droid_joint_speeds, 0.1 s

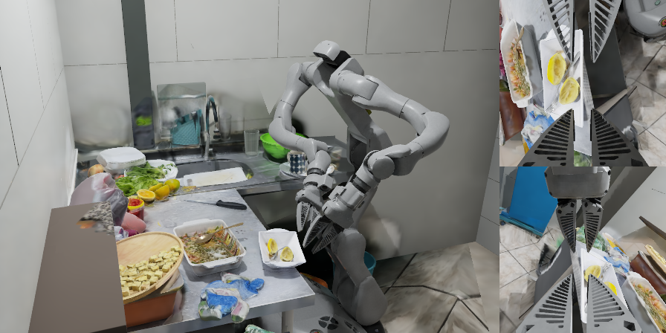R joints -15 12 -94 -89 16 -50 -26, 332 454 76, 53 73 -43, 78 -22 59, 26. L joints 111 53 -57 -98 24 -37 -45, 363 556 75, 58 -13 -80, -77 22 -59, 28. Camera 986 1682 810, -33 -88 -34, -94 35 0

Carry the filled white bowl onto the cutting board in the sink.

[0.02, 0.19, -0.01, 0.57, -0.04, 0.36, 0.13, 0.78, -0.13, 0.14, 0.29, 0.13, 0.12, 0.09, 0.19, 0.77]
